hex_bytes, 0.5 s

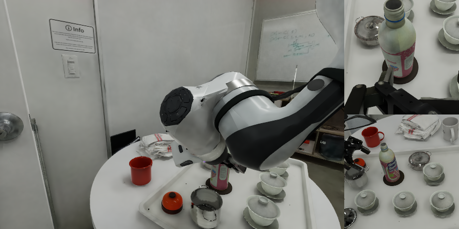R 168 283 465, 48 66 58, 75 3 -66, 85. Camera 435, 0 26 97, 100 -2 0

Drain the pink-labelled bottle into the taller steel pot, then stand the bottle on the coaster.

85C70E8548158E27BD004
